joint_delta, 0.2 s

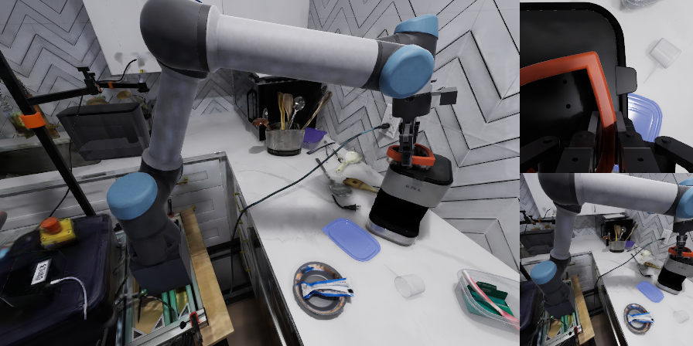R joints -200 -65 73 -108 -104 34, 689 -179 288, 7 -29 -96, -83 -55 10, 9. Camera 184 -503 574, 25 78 -58, 95 -32 -2

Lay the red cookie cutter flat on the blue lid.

R496488500511501496491
